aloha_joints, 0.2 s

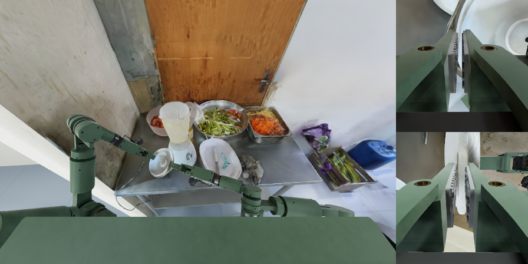R joints 124 -80 6 102 -9 -33 116, 418 109 237, 44 84 -33, -17 44 88, 7. L joints -109 -100 112 -123 -16 122 -1, 489 238 207, 21 -38 -90, -57 -80 20, 3. Torso joints 357. Base. Head 0 48. Camera 113 -1 804, 68 0 -74, 0 -100 0
[-1.901, -1.746, 1.950, -2.144, -0.276, 2.133, -0.019, 0.04, 2.165, -1.396, 0.102, 1.772, -0.151, -0.582, 2.023, 0.08, 0.357, 0.000, 0.000, 0.000, 0.000, 0.837]

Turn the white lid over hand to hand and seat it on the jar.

[-1.901, -1.746, 1.950, -2.144, -0.277, 2.133, -0.019, 0.00, 2.165, -1.395, 0.102, 1.771, -0.151, -0.583, 2.023, 0.00, 0.357, 0.000, 0.000, 0.000, 0.000, 0.835]
